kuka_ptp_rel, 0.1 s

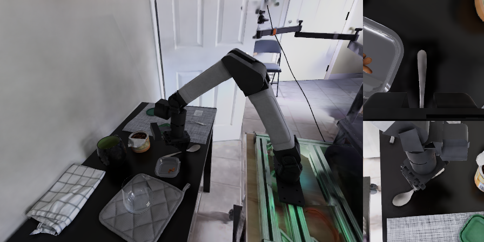R joints -9 121 84 -45 -7 -44, 381 -66 14, 14 11 -98, 59 -81 -1, 6. Camera 189 495 544, 28 -79 -54, -95 -30 -5

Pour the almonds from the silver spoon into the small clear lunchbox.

GRIP(21.9)
